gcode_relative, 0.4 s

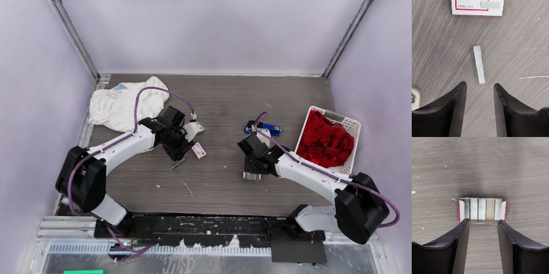R 217 -171 66, 49 -5 -87, -8 -100 1, 36. L 263 118 86, 22 -34 -91, -83 -56 1, 32. Camera -166 -1 948, 50 2 -86, 1 -100 -1

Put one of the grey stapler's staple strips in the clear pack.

T1 G91 G1 X-1.1 Y0.1 Z-10.5 A-0.1 B0.1 C0.0 S35.2
T2 G91 G1 X13.4 Y-14.1 Z-22.1 A-0.2 B0.0 C5.3 S32.2
